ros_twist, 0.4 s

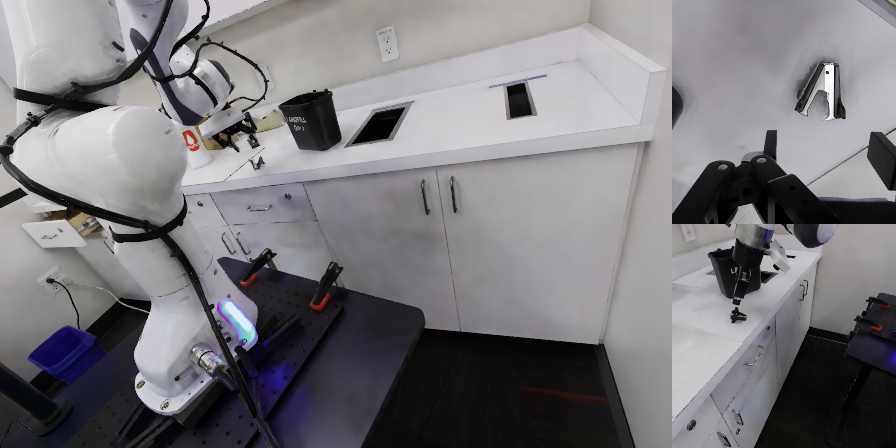R 541 425 90, 38 15 -91, -65 75 -14, 68. Camera -150 -498 356, 62 59 -51, 52 -80 -29

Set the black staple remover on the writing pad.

twist: {linear: {x: 0.020, y: 0.004, z: -0.032}, angular: {x: 0.10, y: 0.11, z: -0.13}}
gripper: {position: 0.068}
